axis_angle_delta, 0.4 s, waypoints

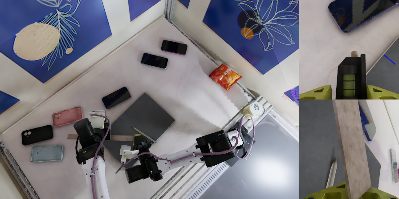R 313 38 78, 86 -24 -45, 29 -50 82, 0. L 456 115 108, 45 -41 -79, -68 -73 -1, 28. Camera 195 58 999, 22 -20 -96, -66 -75 0

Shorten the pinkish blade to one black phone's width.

right position: 2.4 2.0 0.5; rotation: 0.98 -0.17 -0.09 1.7
left position: -0.4 -0.6 0.1; rotation: -0.69 0.19 -0.70 1.6; gripper: 0.0
